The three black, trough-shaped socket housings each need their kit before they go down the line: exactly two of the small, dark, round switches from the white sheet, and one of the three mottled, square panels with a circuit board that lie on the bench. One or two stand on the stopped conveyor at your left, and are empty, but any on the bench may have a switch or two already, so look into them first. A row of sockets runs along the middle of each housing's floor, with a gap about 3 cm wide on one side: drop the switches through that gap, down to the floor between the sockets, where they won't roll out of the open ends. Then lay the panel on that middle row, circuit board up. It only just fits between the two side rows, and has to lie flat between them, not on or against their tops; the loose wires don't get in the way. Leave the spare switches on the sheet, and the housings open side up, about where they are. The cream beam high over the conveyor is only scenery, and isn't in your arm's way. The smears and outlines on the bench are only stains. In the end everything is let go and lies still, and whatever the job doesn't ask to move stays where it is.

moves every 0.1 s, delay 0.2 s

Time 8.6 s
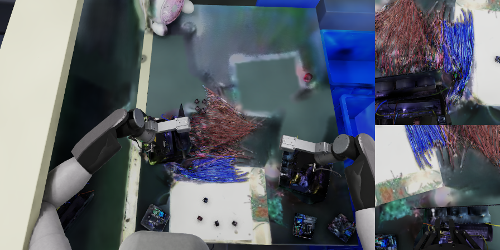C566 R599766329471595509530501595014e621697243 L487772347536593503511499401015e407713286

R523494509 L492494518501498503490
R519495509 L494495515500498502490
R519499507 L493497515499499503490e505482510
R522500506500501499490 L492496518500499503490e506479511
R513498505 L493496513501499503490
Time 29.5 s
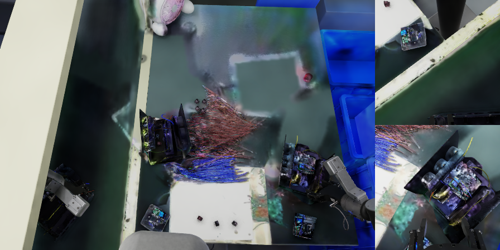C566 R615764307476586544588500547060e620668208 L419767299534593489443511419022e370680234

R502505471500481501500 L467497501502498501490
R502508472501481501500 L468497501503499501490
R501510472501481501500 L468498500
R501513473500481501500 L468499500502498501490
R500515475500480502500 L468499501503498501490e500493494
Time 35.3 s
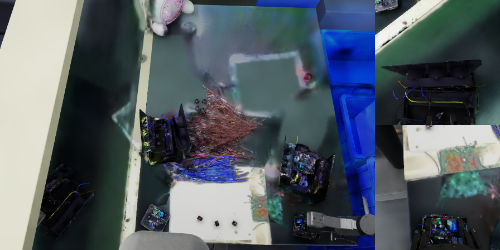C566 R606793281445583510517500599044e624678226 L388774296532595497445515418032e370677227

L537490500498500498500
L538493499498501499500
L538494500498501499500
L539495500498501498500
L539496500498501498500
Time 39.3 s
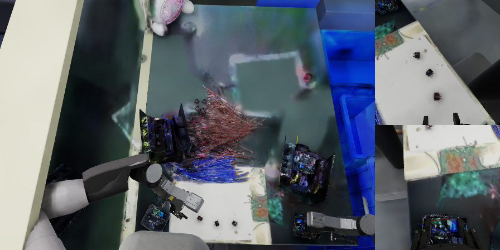C566 R606793281445583510517500599044e624678226 L507782292548583471448500415044e400712282

L506501499
L504500499
L502500499
hold
hold
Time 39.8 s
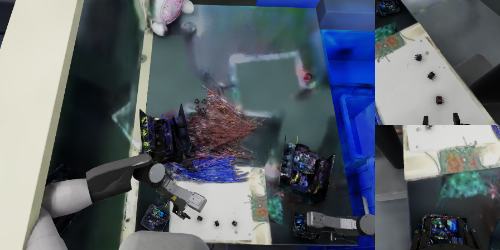C566 R606793281445583510517500599044e624678226 L510782292549582470448500415044e402713282

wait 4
L507511496
L512519492
L512521489
L510518492
L506512496
L505509496
L505508498
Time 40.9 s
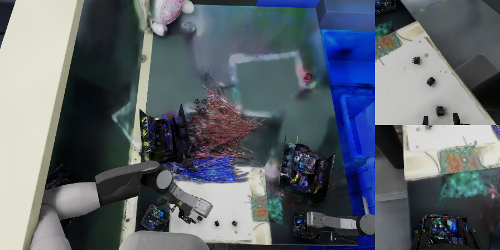C566 R606793281445583510517500599044e624678226 L515790289549582470448500415044e407718283

L505508496
L503507498
L503506498
L503506498
L503506498
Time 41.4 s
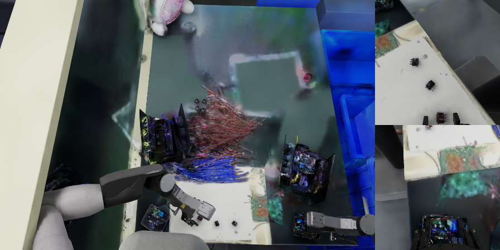C566 R606793281445583510517500599044e624678226 L517794287549582470448500415044e409720283

L503506498
L502503499500500500460
L501501500500500500460
L500500501500500500469
L500500501500500500488
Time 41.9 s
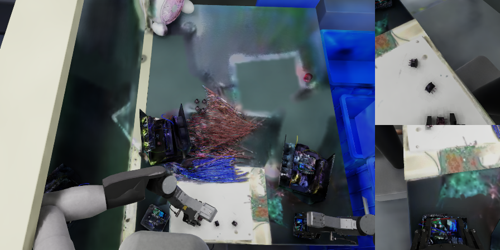C566 R606793281445583510517500599044e624678226 L518796286549582470448500415022e410721283

L500500500500500500488
L500500500500500500488
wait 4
R500485500 L500488500
R500471500 L500476500
R498462506501503500490 L493472504
R495462507501505500490 L485476506502500501490
R489465511501507500490 L477482507
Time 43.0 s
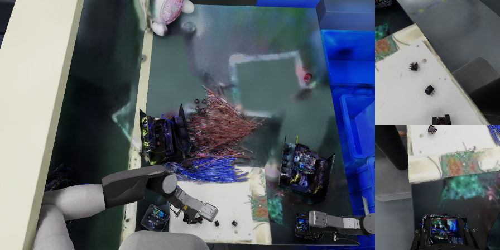C566 R606786280445583509517501599044e624675222 L518791286549582469448499415013e409719283

R485468513501508500490 L474485507502500501490
R478472516501507500490 L471489508503500501490
R476476518501507500490 L471489507503500501490
R473480521501507500490 L470490507503500502490
R472483521501507500490 L470490508503499502490
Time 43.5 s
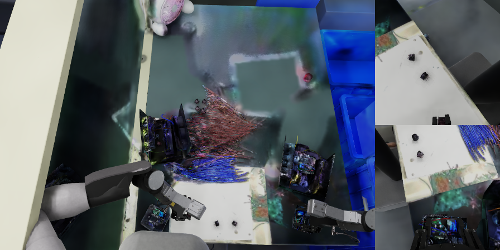C566 R599771286446583516529501596044e621669213 L507783288547583472447501415013e399713280

R470485521501507500490 L470490507e479488485
R470487521501507500490e500497502 L470491507502500501490
R469489522501507500490e501498506 L471492507502500502490
R469493519500507500490 L471492506503500502490
R468494519500506501490 L470492508503500501490
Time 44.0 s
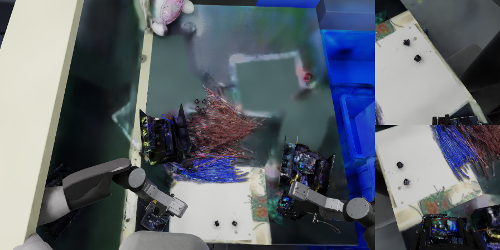C566 R585764296450583524543500590044e621668211 L492779290545586474447502415013e389706274

R468494520501506501490 L469492507503499501490
R467494523501507500490 L469492508503499502490
R467494522500507500490 L470492507502500502490
R466494522501506501490 L470493507503500502490
R467495522501506501490 L470493507503499501490
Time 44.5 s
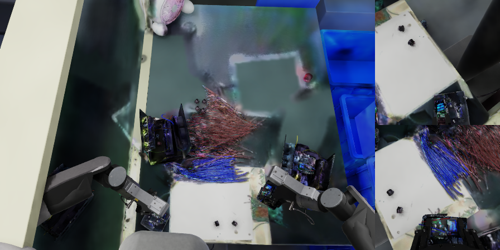C566 R570762306454583530555500583044e622672217 L478776292543588478447504415013e381699265

R467497521501506500490 L470493507502499501490
R466497522501506500490 L470493507502500502490
R466497521501506501490 L470493507503500502490
R466497521501506501490 L469493508503499502490
R466498521500506500490 L469493507503499502490
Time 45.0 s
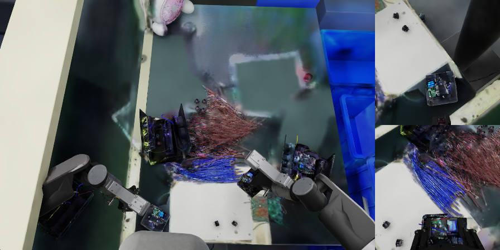C566 R555761317458583537566500575044e624679229 L463773295541589481447506416013e376693257

R466498521500506500490 L469493508503500501490
R466498522501506501490 L469494508503500501490
R467499522501506501490 L469495508503499502490
R467499522500506500490 L469494507502499502490
R467500521500506500490e483529537 L469494507502499502490
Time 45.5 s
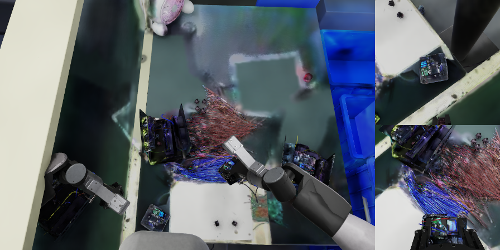C566 R540761328463583542576500565044e622689246 L449770297539591484446509416013e372687248

R466499522501506500490e479529535 L469494508503499501490
R466502519500507501490 L469495507503500501490
R466502520500507501490 L468495507503499502490
R466501521500507501490 L468495507503499502490
R466501521500507501490 L468495507503499502490
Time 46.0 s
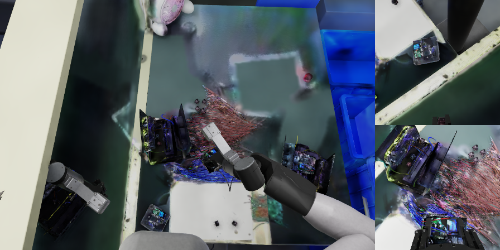C566 R525761338470583547584499555044e612701264 L434768300537592488446511417013e371683241

R467500522500507501490 L468496507502500502490
R467500521500507501490 L469496507502500502490
R467501521501507500490 L469496507503499501490
R467501521500507500490 L469496507503499501490
R467502520500507501490 L468497507503499502490
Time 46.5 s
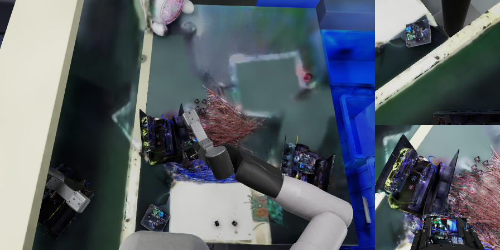C566 R509762349476583551590500543044e596709279 L419767302534593491445512418013e370680236

R468501521500507501490 L469497507503500502490
R468502520500507500490 L468498507503500501490
R479500513500504500490 L480498505
R482500510500503500490 L483499504
R483501513500505500490 L483499504502500501490
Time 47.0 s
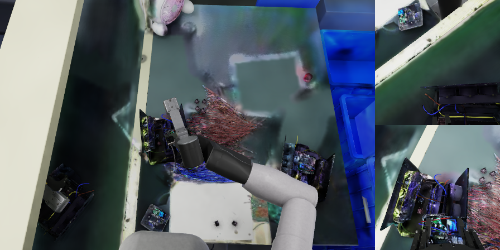C566 R494763359482583554595500531044e578713289 L405766304533594495444515418013e370678233

R480500512500505500490 L481500505
R488500507 L489499503
R491500506500502500490e490490508 L491500503
R491500507e490489508 L491501503501500501490
R491498508501502499490 L490501503
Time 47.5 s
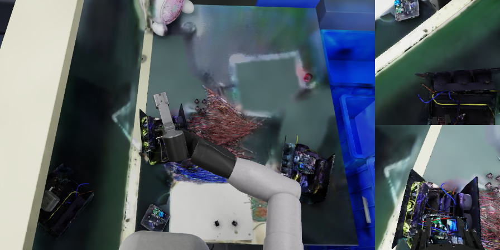C566 R487763363486583554597500525044e568713293 L398766306532595496444515418013e370678232

R492499506 L493501502
R493500504500502500490 L494501502
R494500504 L495501501501500500490
R494500504500502500490e494489506 L495501501
R495500505e494487507 L495501500
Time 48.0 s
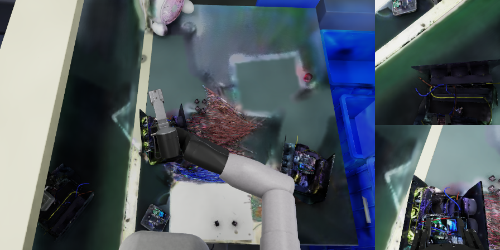C566 R483763366487583555597500522044e564710295 L394767307531595497444516419013e370678233

R497498505 L495501500
R498499502 L498501500
hold
hold
hold
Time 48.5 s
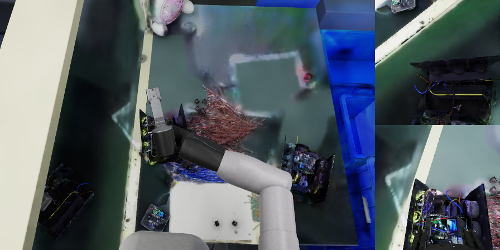C566 R481763367488583555598500521044e561707296 L392767307530595498444516419013e370678233

hold
R502514499 L500510500
R505529498 L500519500
R507530496 L500518498
R506527497 L500519498
R503523499 L500520500
R502520498 L500517498500500500490
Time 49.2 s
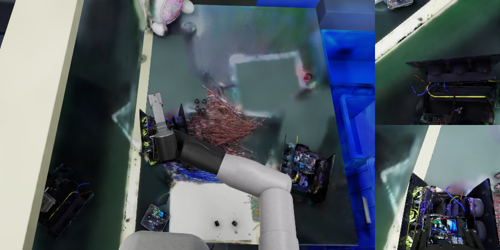C566 R482771367488582555598500521044e562710295 L392773307530595498444516419013e370679235

R500512498 L500514499
R500507499 L500513499
R501506499 L500512499
R500506499 L500510499
R500505500 L500508499
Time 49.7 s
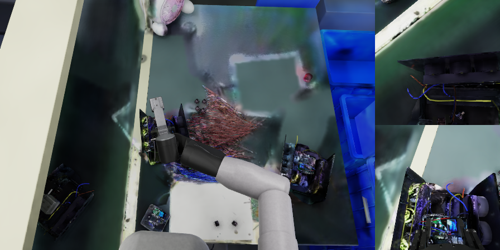C566 R483777367488582555598500521044e561712294 L392781307530595499444517419013e370681237

R500505499 L500507500
R501504499 L499507500
R500505499 L500507500
R501504500 L500506499
R500503499499500500514e501496502 L500503500500500500514
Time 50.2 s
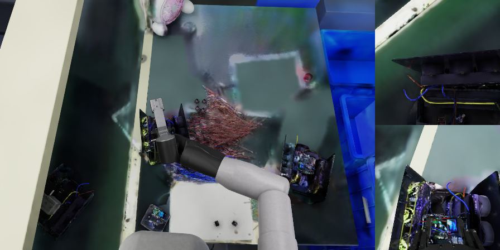C566 R483779367488583555598500521044e561713294 L392785307530595499444517419013e370682238

R500501499500500500511e501496502 L500501500500500500511
R501499501501500500509 L500500500500500500509
hold
hold
hold
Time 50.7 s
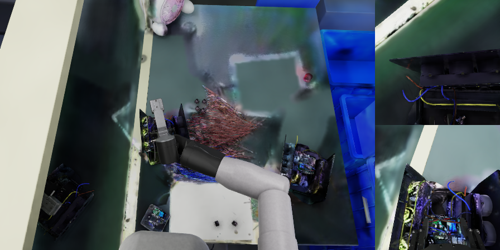C566 R482780367488583555598500521053e561712295 L392786307530595499444517419023e370683239

hold
hold
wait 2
R500493500 L500486500
R500486500 L500472500
R500481502 L507466502501499500500
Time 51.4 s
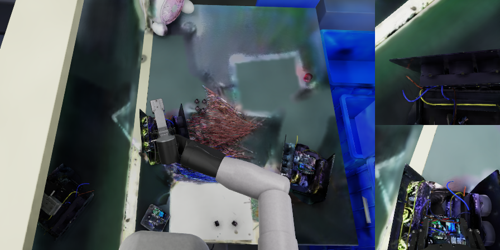C566 R483780366488583555598500521053e562712295 L392785306530595498444516419023e370682238

R500480503 L515469501501498501500
R503481501 L524476498501498501500
R505482500 L530481496500498501500
R509484499500499500500 L533487494499498501500
R512486498500497500500 L534489495500498501500
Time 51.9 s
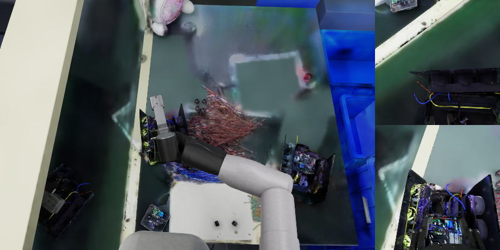C566 R483772366488583555598500521053e564709295 L399773305529596498447515417023e370679233

R515488498 L534491495500498502500
R515489497500498500500 L534492494500498502500
R515490496500498500500 L535493494499498501500
R515490497501498500500e519488498 L536495494499498501500
R515491496500497500500e519488498 L537496495500498501521
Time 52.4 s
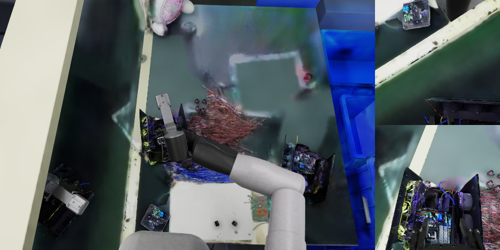C566 R489767364486583554597500525053e571707295 L415769302526597498451511414023e370678232

R516491496 L537497494500499501521
R516492496500498500500 L537498494499499501514
R515492496501497500500 L536498494499498501500
R516492496 L536499495499498501500
R516492496500498500500 L536500494
